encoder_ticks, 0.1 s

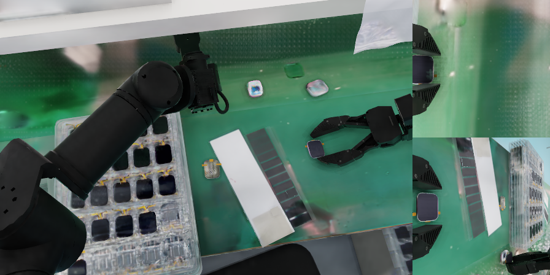R joints 18 -44 -9 -92 -15 -8 79, 341 -272 16, 14 83 -54, 99 -17 0, 56. L joints -71 13 -82 -67 125 35 65, 565 -37 34, 36 -3 -93, -10 -99 -1, 44. Camera 174 68 753, 35 -12 -93, -32 -95 0
2253,1551,1947,996,1879,1962,2949,56,1240,2193,1120,1286,3469,2442,2789,44

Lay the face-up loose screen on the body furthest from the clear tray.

2254,1554,1949,995,1882,1956,2945,37,1243,2189,1118,1292,3466,2441,2786,38
